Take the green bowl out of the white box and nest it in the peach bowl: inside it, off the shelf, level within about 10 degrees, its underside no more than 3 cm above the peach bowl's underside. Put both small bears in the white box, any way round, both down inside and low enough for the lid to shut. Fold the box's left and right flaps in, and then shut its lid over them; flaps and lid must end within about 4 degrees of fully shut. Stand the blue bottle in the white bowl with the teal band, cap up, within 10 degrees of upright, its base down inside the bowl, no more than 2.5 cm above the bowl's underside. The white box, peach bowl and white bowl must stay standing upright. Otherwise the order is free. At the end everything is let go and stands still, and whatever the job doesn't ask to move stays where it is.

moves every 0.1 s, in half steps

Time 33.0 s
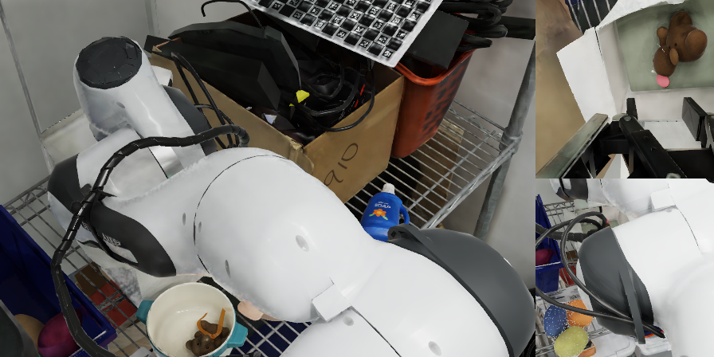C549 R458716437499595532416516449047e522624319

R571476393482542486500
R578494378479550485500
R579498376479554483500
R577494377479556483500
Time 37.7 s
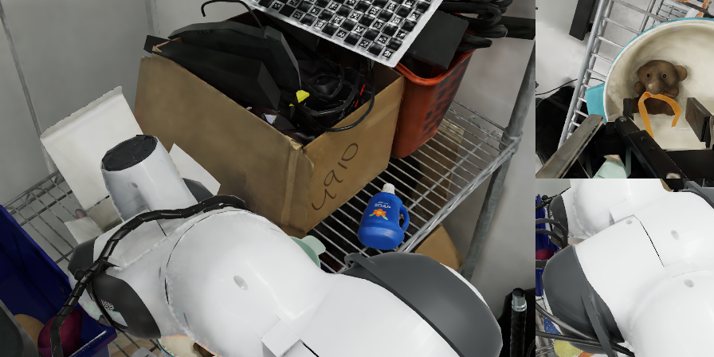C549 R482751400524597492410525536053e516626314

R488538501502504516500
R487526499500504515500
R491516496499504511500
R492512494496502509500
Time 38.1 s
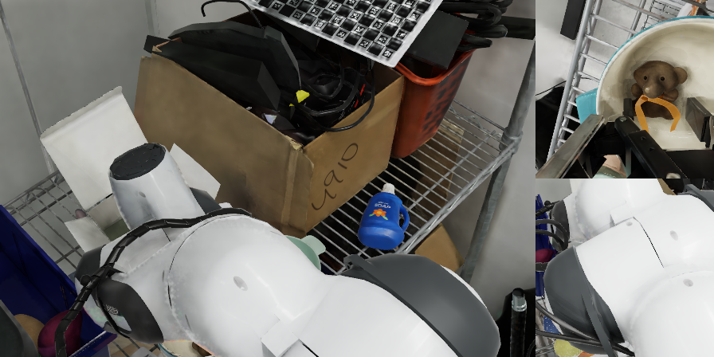C549 R482754401521598494410521538053e516627314

R492512492496502509500
R492512492496502509460
R494512491496502509460
R494510491496502507460
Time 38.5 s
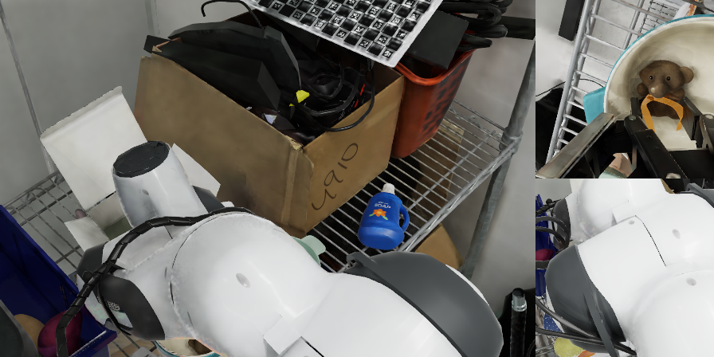C549 R482753402519598494410520539037e517626315

R493514489496500507460
R493518487495500505467
R496514491497500503479
R497512495498500501485
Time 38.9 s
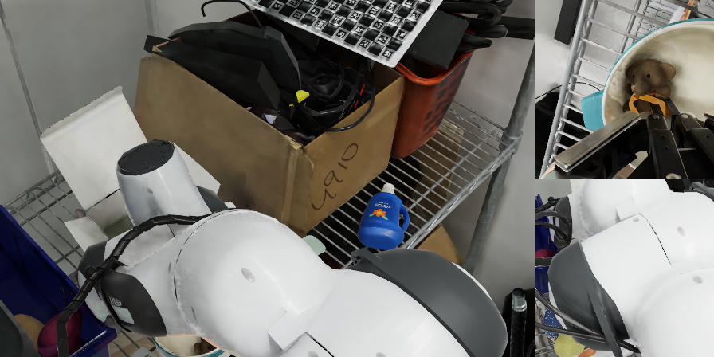C549 R481753401517598493410518539007e517625315

R500514494498500501491
R502514493498500499495
R502514493498500499495
R502514493498500499495
R502514493
R502514493
R502514493
R502514493
R502514493
R502514493
R502514493
R502514493
R502514493
R502514493
R502514493
R502514493
R502514493
R502514493
R502514493
R502514493
R502514493
R502504493
R502492491
R497484490499500504495
R494476491500500508495
R487470491504500515495
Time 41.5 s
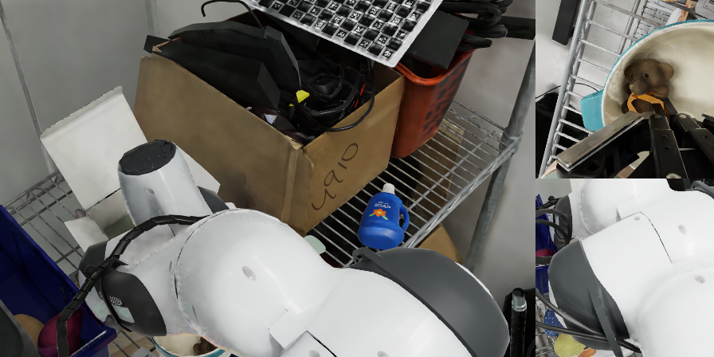C549 R480753401515599494409516539006e518624315

R483464492507500521495
R481460499507500521495
R484458500505500519495
R490462501503500512495
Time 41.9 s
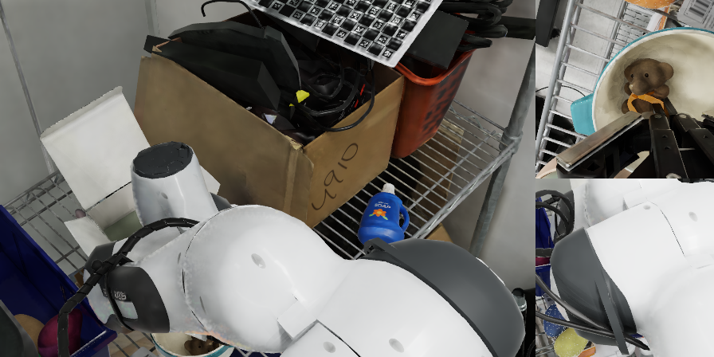C549 R477751401506600498408506539005e519620314

R496468501502500508495
R499474498
R499478498
R499478498
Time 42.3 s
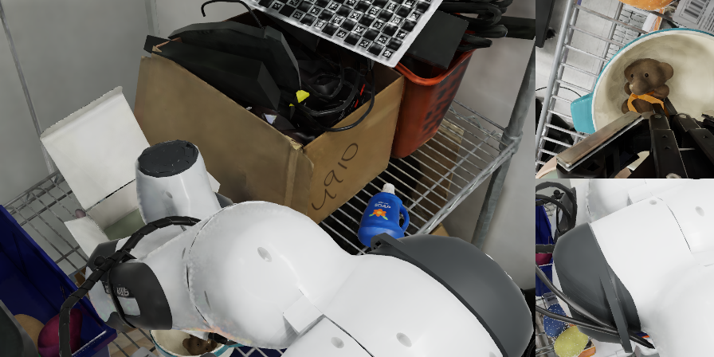C549 R477750401504600498408504539005e520619314

R500478500
R500480500
R502484499
R504492499
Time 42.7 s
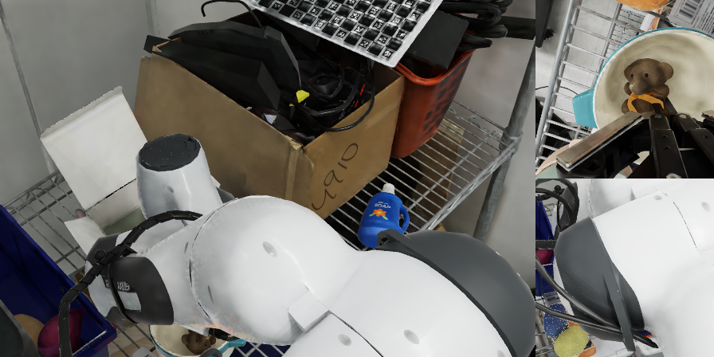C549 R476747401503600499408503539005e520617313

hold
hold
R500504500
hold
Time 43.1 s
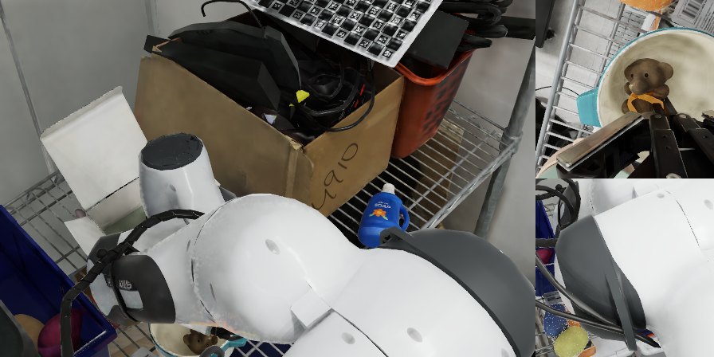C549 R477747401503600498408503539005e521616313

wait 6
R501484496
R504464491
R503436487500498500495
R504410484500496500495
R506384484501488504495
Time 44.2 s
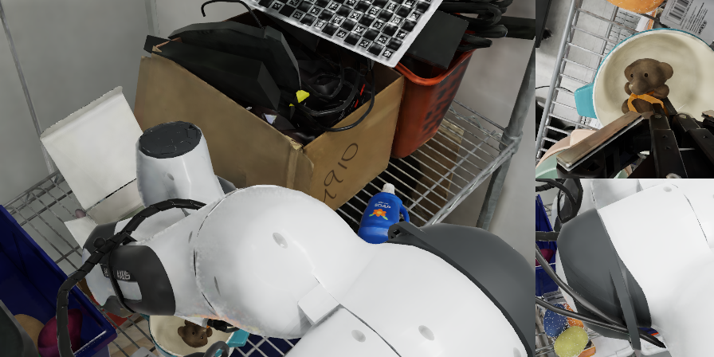C549 R475741402501600499408501538005e522613312

R511366485502482506495
R515364488504476507495
R518368489504474507495
R502388501504470509495
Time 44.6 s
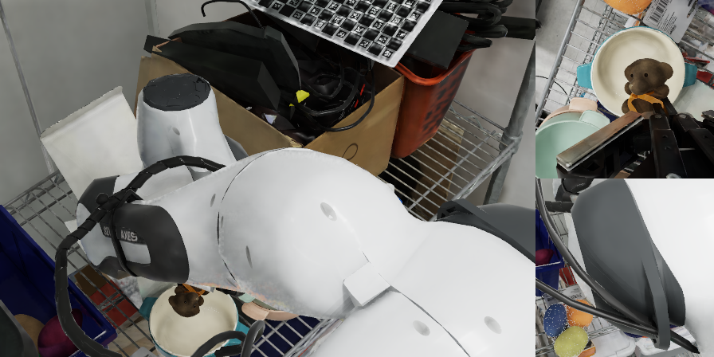C549 R473722403494600502404494528005e527603308

R488410516505468511495
R460446544508464514495
R436476564508460516495
R413504587509458520495
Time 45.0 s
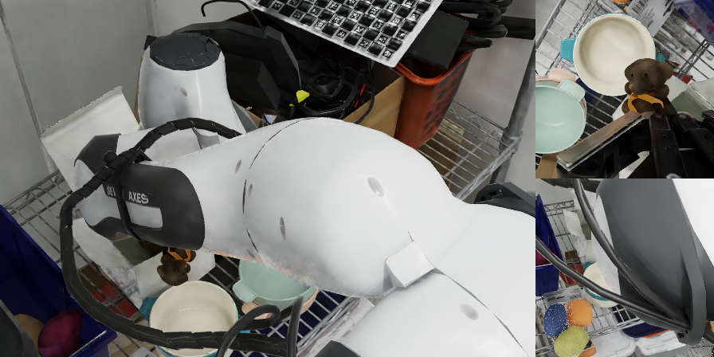C549 R467711408485599504402485510005e531601309

R401524602510458522495
R401536604509460520495
R406540601507462519495
R422534582506470515495
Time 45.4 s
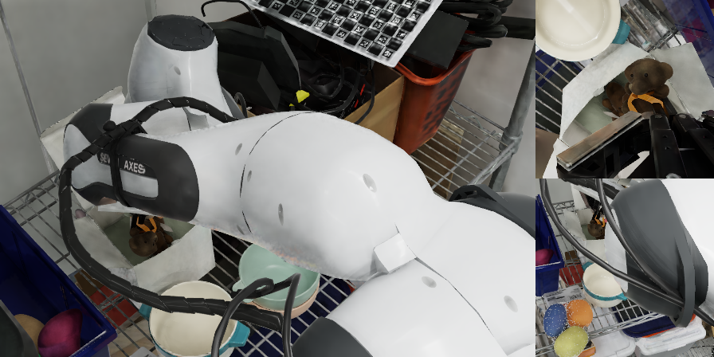C549 R455713420474596505404474489005e530612318

R435526567505476511495
R456518545502484508495
R470512526501492504495
R481508515
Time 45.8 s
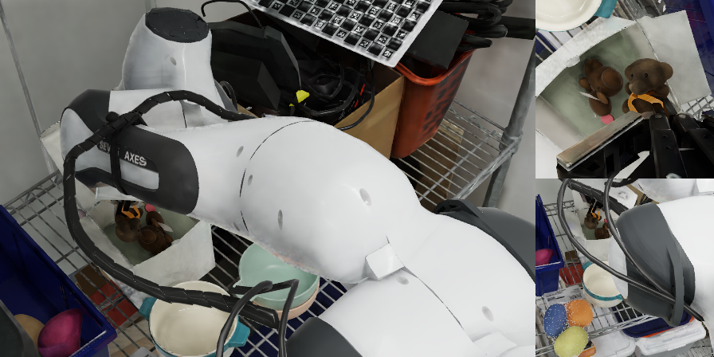C549 R449715426469595504406470482005e529622324

R490508509
R493508504
R497510503
R497510503
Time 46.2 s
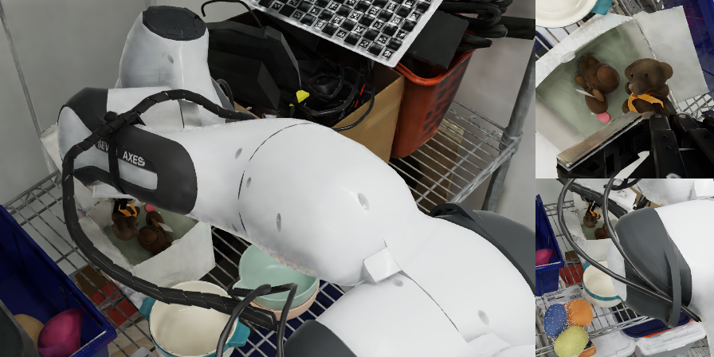C549 R448715427469595504406470481005e529623324

R499508502
R501504502
hold
hold
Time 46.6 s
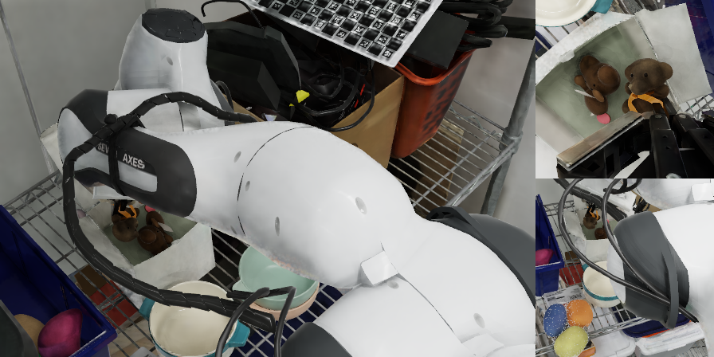C549 R448716427469595504406470481005e529625325

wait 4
R518492506503498497495
R537486515505496495495
R559480528508492492495
R574474537512490489495
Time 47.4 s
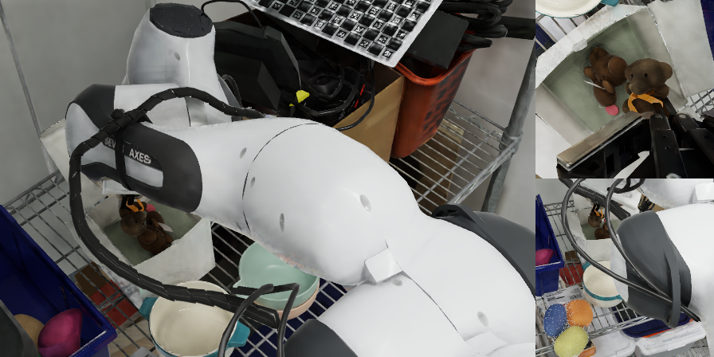C549 R451715430470595505407472479005e530625325

R581480541513490486495
R583490540512490484495
R570514531509490487495
R558532524507492488495
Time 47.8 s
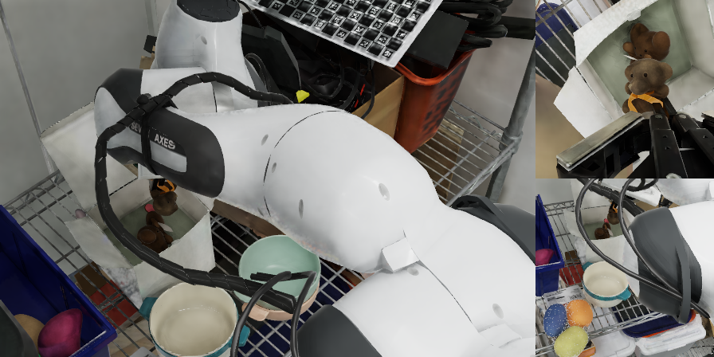C549 R461714437473596509406476474005e532624327

R534552512506494490495
R515566502506496492495
R502564499507496494495
R494558502507498496495
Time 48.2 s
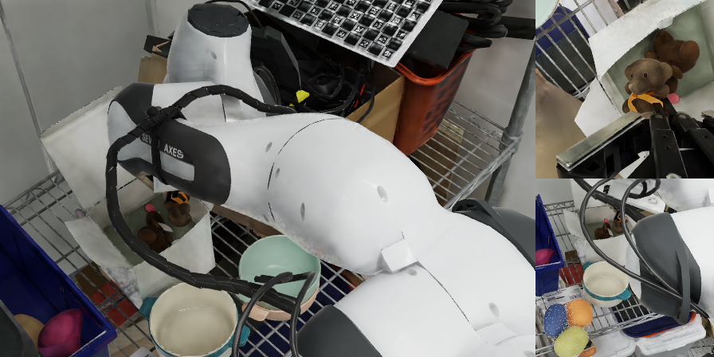C549 R465722437475597507406478473005e533627328

R496546501507498496495
R501538502508498498495
R499524504508498498495
R500514506508498498495
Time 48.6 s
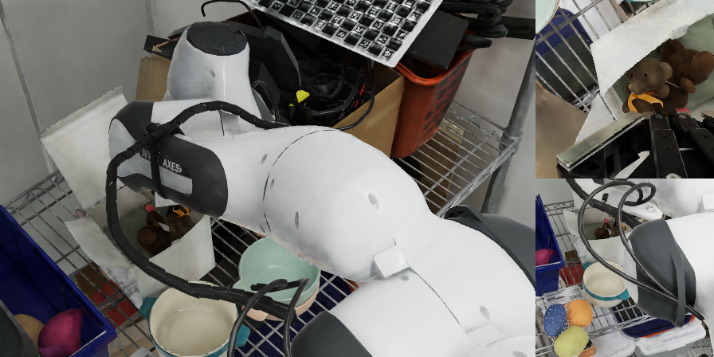C549 R465727436476597507406479472005e532629329

R499508504508500498517
R498504507508500498517
R497504505508500498516
R497504505508500498507
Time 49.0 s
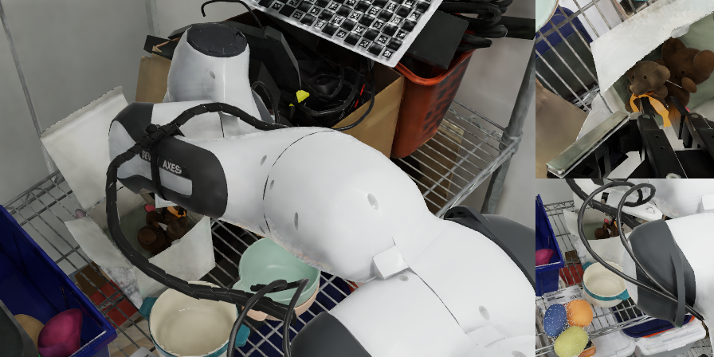C549 R465727437476597508406479472022e532629329

R499504502506500498500
R500504500
hold
R504498499
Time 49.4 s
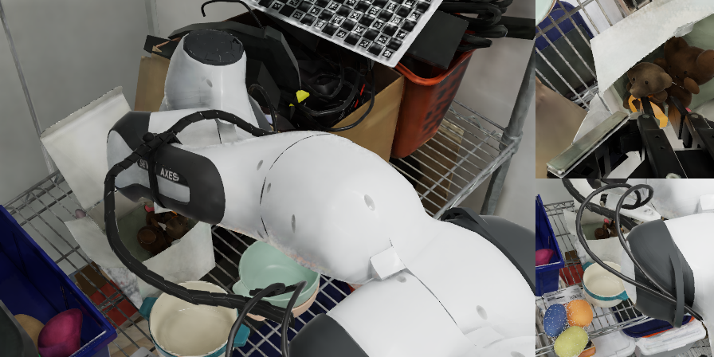C549 R464729437476597511406480471022e531629328

R504496499
R501496498
R501496498
R501494498
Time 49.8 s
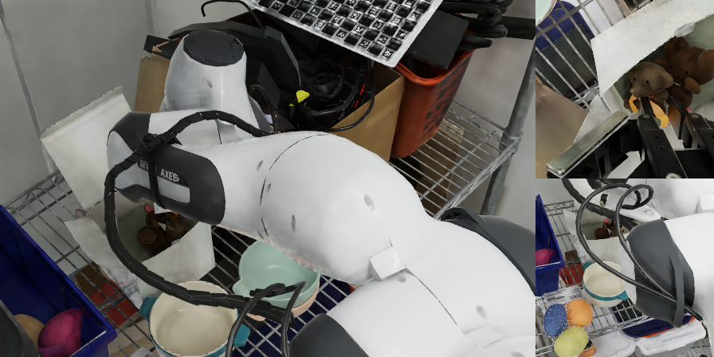C549 R464729437477597511406480471022e531629328

R501494498
R501496498
R501498498
hold
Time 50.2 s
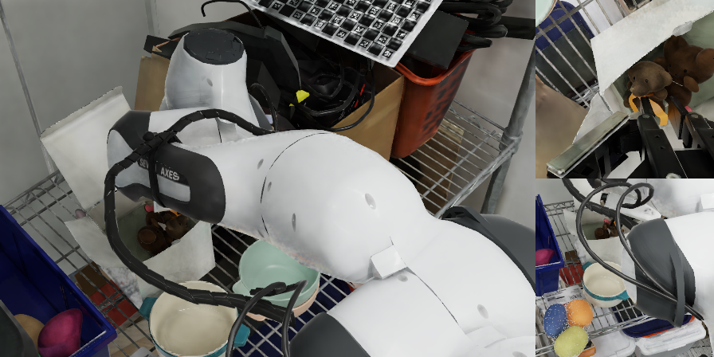C549 R464728437477597511406480472022e531629328

hold
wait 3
R498498494503506497494
R499496488505512495494
R497494480508524490485
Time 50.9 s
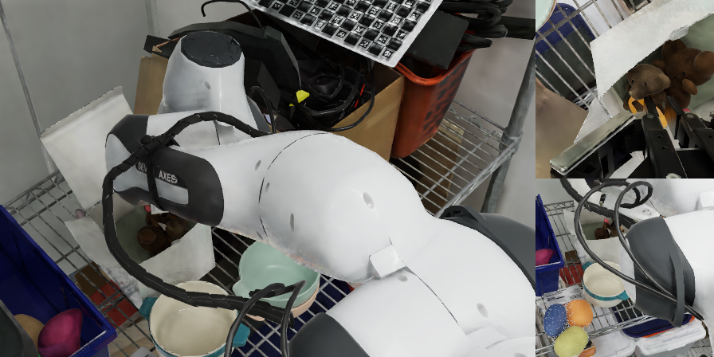C549 R464728436478597512405481475015e531627327

R498492476511532487490
R500492475511532487487
R502490477512528489495
R490492478508518492500
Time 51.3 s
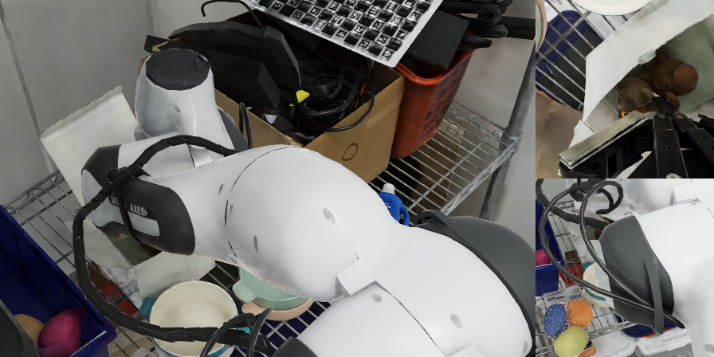C549 R462728432485597518402487488000e526623322

R478492479507512494500
R461496479505506497500
R449500480
R449502480
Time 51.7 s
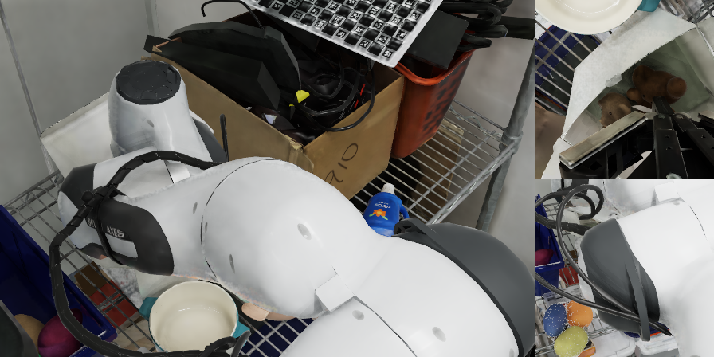C549 R456727427487597519401489492000e523622319

R454504483504504501500
R469472493504508507500
R484442502503514512500
R496422501503520520500
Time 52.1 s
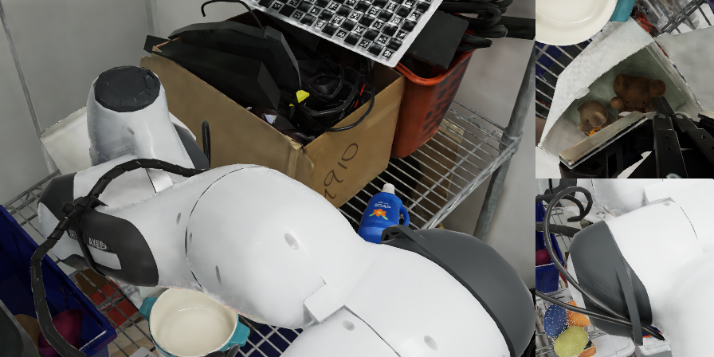C549 R451724425485597521401486495000e522620317

R502412493500524525500
R506434466498530533500
R507462438497534538500
R506482420498538540500
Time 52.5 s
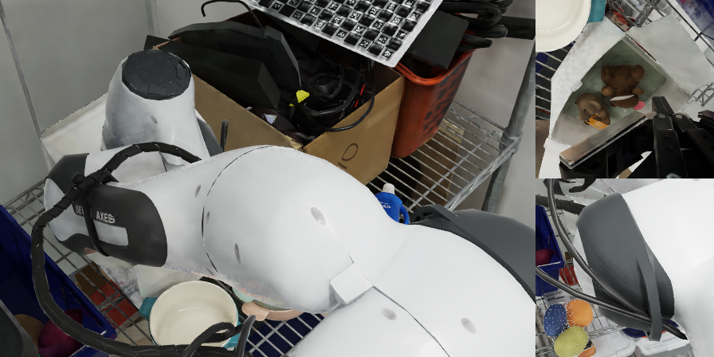C549 R451714422473593524405470509000e525610313

R508490413498538540500
R511484415498540540500
R514476420497540542500
R517484430497540542500
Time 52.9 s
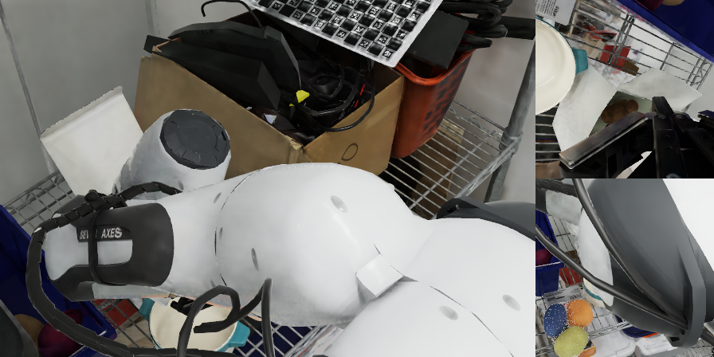C549 R450713410460587530417452528000e529601309

R519492437498538540500
R522514449499534535500
R521532463499528529500
R520530482499522521500
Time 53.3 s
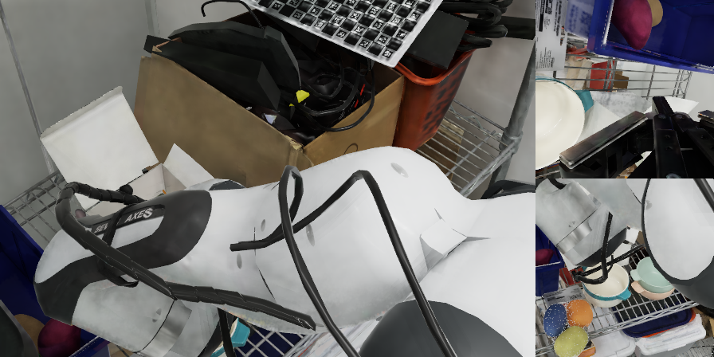C549 R450714399450579536432438540000e539598313

R522536496499520519500
R519544503498520517500
R515544511497516513500
R511538520498512509500
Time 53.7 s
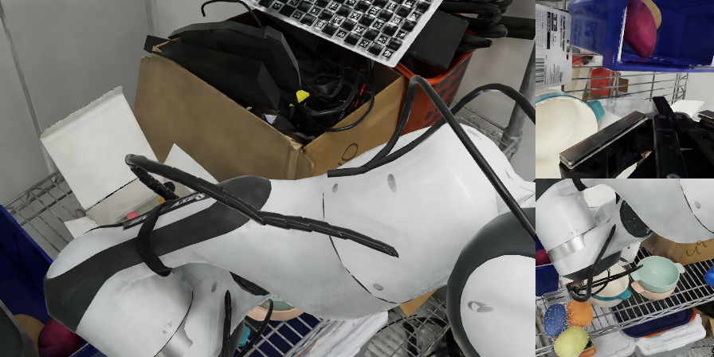C549 R452716395447575539439434544000e550604324

R509532527499510504500
R505522528499508502500e501528518
R505516526501506502500e497520511
R505512528501506502500
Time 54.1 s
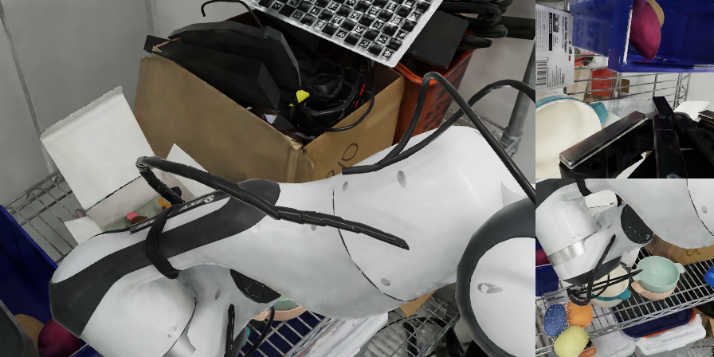C549 R452717395446574540440433544000e552606327

R507514527499508502500
R508516523498506501500
R504512515
R498506509
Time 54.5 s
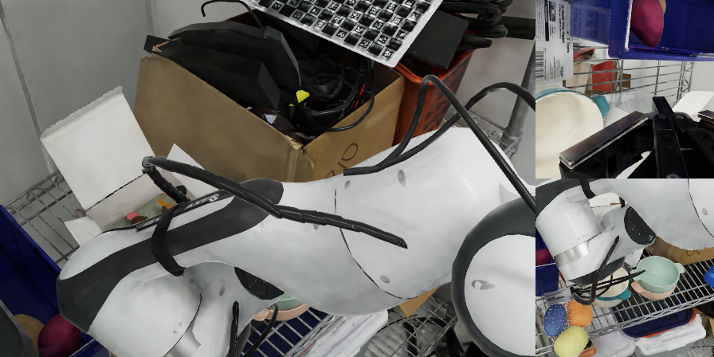C549 R454720398447574541441433546000e552608328

R494500500
R493496496
R495496495
R499496496
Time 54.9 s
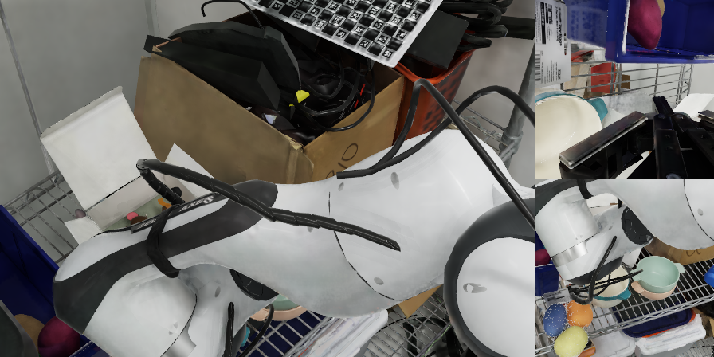C549 R452720398447574541442433546000e551609328

R504496499
R506496498
R504496499
R503496497
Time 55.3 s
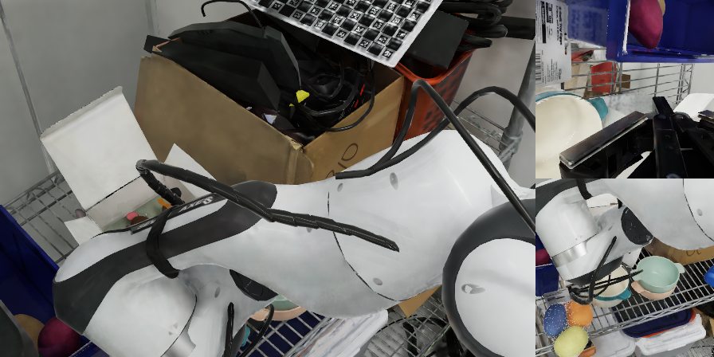C549 R453720398447574541442433546000e551609328

R501496498
R501496498
R503496497
R503498495
R503500495
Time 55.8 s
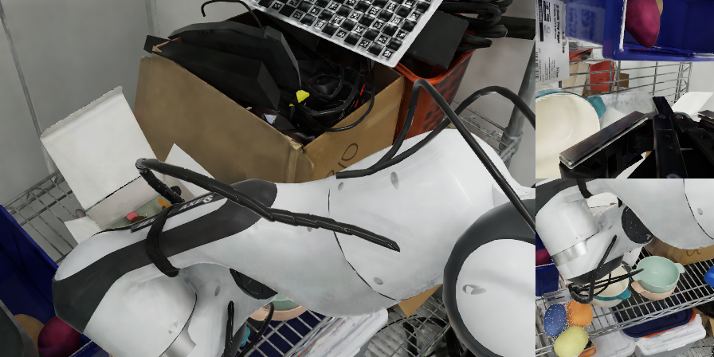C549 R453719399447574542442433546000e551608328

R502502493
R503502495
R503502495
hold
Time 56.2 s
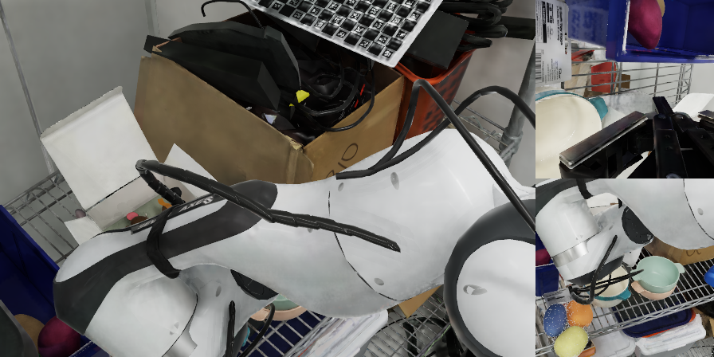C549 R453719398447574541441433546000e551608328

hold
hold
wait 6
R488510509
R479520516
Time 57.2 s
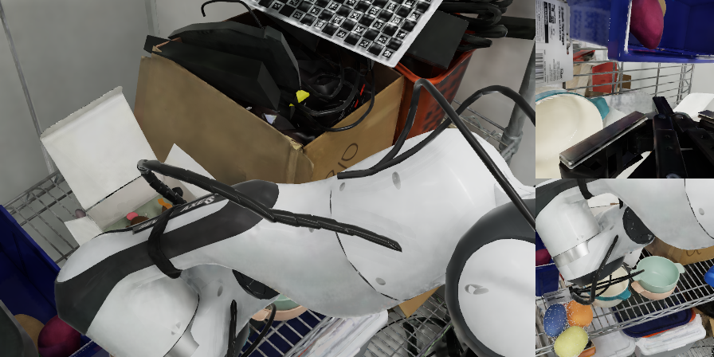C549 R453720398447575540441434546000e551608328

R471530524
R463540532
R460552535
R456562536
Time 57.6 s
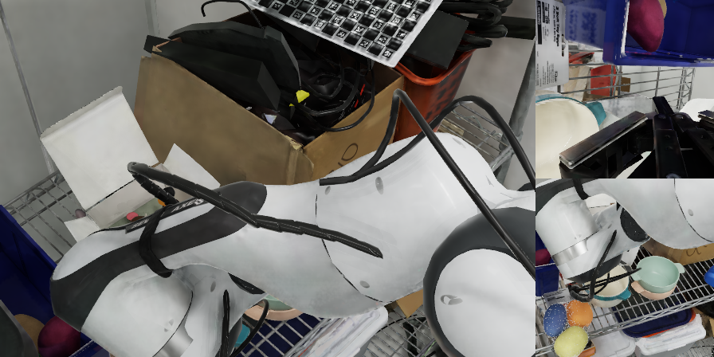C549 R450722400447575540440434545000e548610328

R460550535
R464534536
R470500535
R473472532
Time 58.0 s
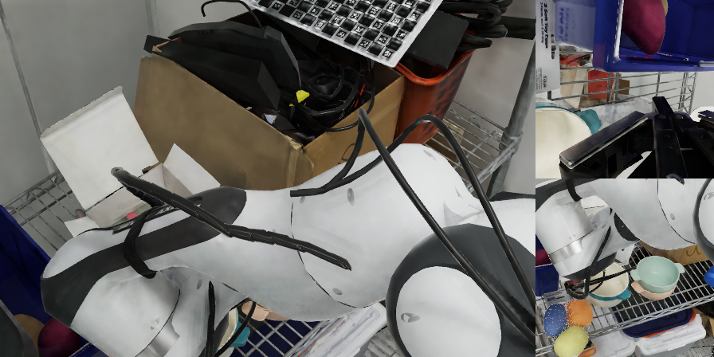C549 R447726403447575539441434546000e543613327

R476460533
R478452535
R486458535502510499500
R494470533502518499500
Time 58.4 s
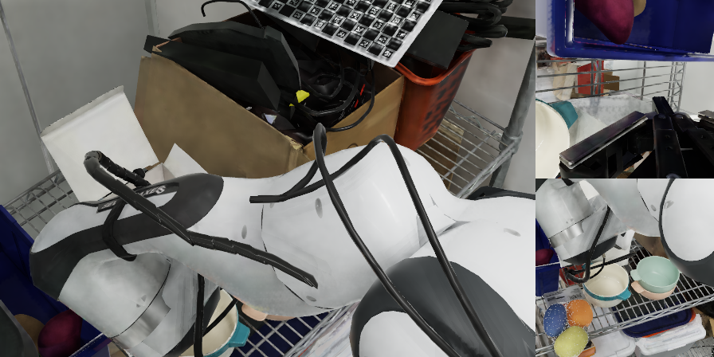C549 R445719408447575541442433547000e537609322

R498488523502526499500
R499502513502528499500
R497506511502524499500
R500502516501520498500
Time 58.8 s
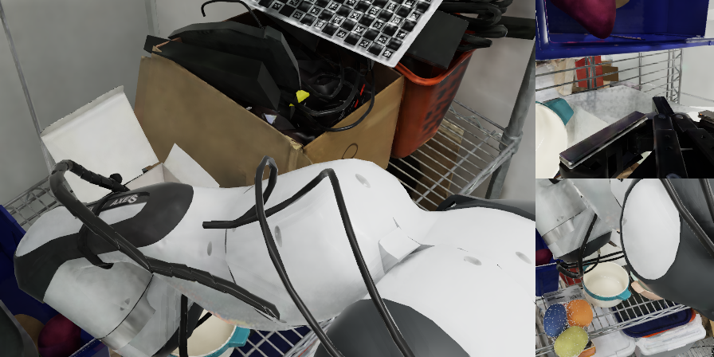C549 R445717410452575546448434554000e532607317

R512496532503514497500
R521492542504508499500e485506491
R527500549e508512516
R536512553
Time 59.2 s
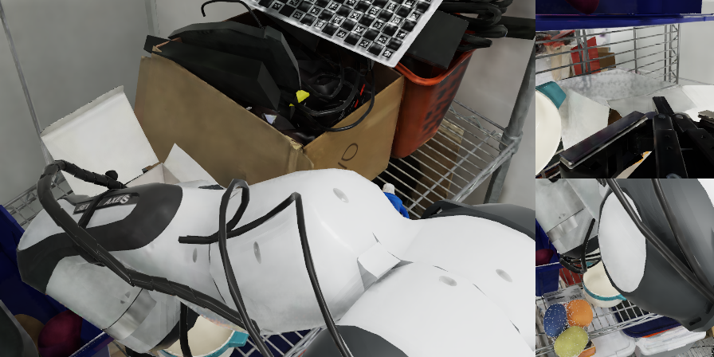C549 R450715416455575549451433556000e530607315

R522534538
R503550518
R485548504
R478542502503496497500
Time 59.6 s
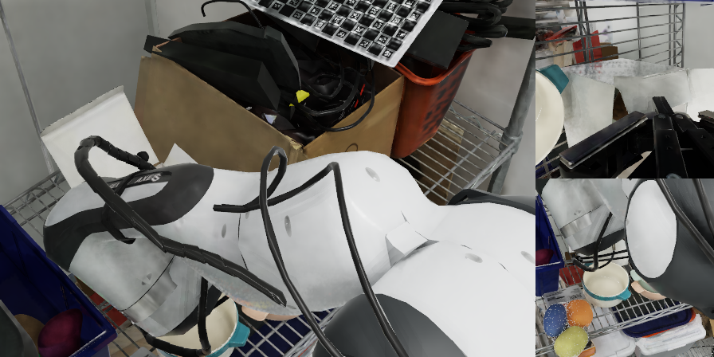C549 R453718418454575547452434557000e533608318

R485514504505498497500
R491488506507498496500
R500460515507498496500
R508438516505498497500
